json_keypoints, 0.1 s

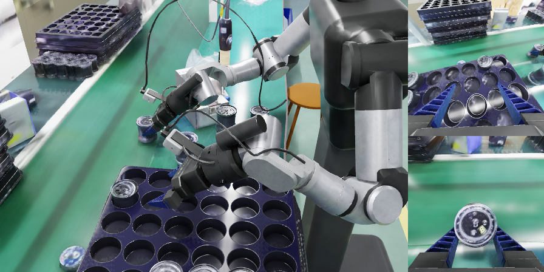R 595 -172 47, 76 -7 -64, -9 -100 0, 63. L 446 319 220, 80 -22 -56, -28 -96 -3, 103. Camera 295 987 838, 6 -82 -57, -100 -8 0
{"right": {"points": [503.3, -163.5, 124.0, 598.3, -130.6, 46.4, 590.8, -213.6, 46.8]}, "left": {"points": [350.3, 345.1, 287.9, 429.0, 260.0, 218.8, 463.3, 378.5, 222.0]}}

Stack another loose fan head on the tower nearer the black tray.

{"right": {"points": [482.1, -135.2, 162.1, 577.4, -119.6, 87.8, 575.5, -161.4, 88.4]}}
